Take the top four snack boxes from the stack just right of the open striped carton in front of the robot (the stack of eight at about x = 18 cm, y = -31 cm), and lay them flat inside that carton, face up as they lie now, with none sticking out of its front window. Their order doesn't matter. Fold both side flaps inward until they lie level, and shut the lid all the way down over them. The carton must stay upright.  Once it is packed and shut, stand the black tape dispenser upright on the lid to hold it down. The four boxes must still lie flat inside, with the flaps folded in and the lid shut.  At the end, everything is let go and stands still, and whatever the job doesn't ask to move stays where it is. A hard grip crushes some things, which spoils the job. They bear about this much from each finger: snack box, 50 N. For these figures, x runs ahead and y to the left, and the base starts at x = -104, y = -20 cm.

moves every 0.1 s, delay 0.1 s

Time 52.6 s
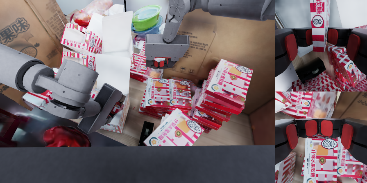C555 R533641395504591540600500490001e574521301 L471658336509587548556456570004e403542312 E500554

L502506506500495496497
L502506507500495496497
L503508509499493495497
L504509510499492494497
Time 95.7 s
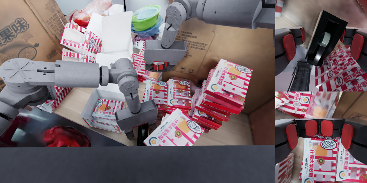C555 R532648395503592540600500491001e575527304 L504691311511599499597490523106e427561307 E500554

L501500497
L501500498500502500500
L501499497500503500500
L502499496500504499500
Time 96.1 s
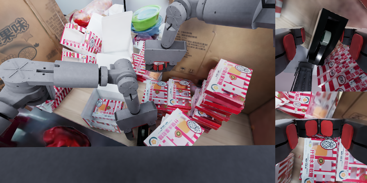C555 R532648395503592540600500491001e575527304 L504691310511599499598489519106e427562308 E500554

L501499497
hold
Le500504500
Le500505499
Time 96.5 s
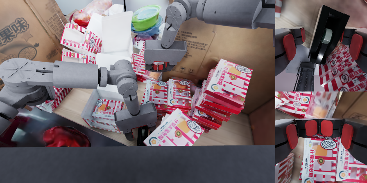C555 R532648395503592540600500491001e575527304 L504691309511599498598489515106e426562308 E500554

hold
hold
hold
hold
L499499500500506500460
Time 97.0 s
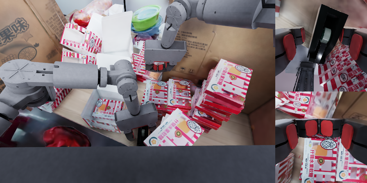C555 R532648395503592540600500491001e575527304 L504691309512599498598489515106e426563308 E500554

L498498500500511500460
L498498500500511500460
L499498500500509500460
L499497500500506500460
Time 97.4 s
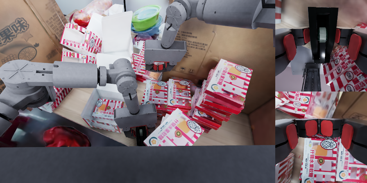C555 R532648395503592540600500491001e575527304 L503691309511599497599489502055e426563308 E500554

L499496501500504500460
L499495502500502500460
L498493502500500500460
L498489503500500500460
